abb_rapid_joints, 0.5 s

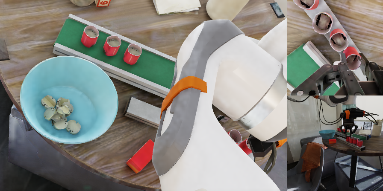R joints -13 22 -26 -89 11 109 -70, 547 -377 53, 0 0 -100, -49 87 0, 28. Camera 298 0 711, 40 -34 -85, -14 -94 31
MoveAbsJ [-13.2,21.8,-26.3,-88.9,11.3,108.9,-69.9], vmax, fine, tool0;
g_MoveTo 28.4;

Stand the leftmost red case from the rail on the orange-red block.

MoveAbsJ [-12.2,18.7,-26.2,-88.9,9.4,106.1,-72.4], vmax, fine, tool0;
g_MoveTo 0.2;
